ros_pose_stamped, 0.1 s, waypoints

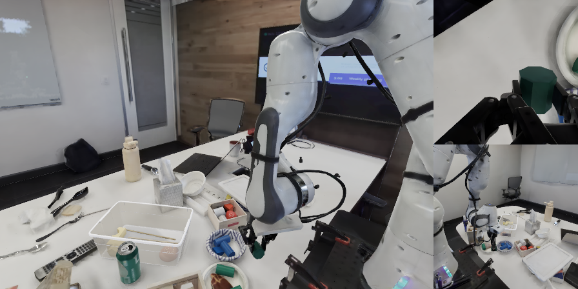R 340 38 97, -1 -1 -100, 57 82 -1, 38. Camera 79 545 657, 63 -70 -35, -74 -68 3
pose: {position: {x: 0.3397, y: 0.0384, z: 0.0969}, orientation: {x: -0.301, y: -0.953, z: 0.004, w: 0.002}}
gripper: {position: 0.0378}

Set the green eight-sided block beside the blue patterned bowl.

pose: {position: {x: 0.3402, y: 0.0210, z: 0.0642}, orientation: {x: -0.284, y: -0.959, z: 0.001, w: 0.003}}
gripper: {position: 0.0004}
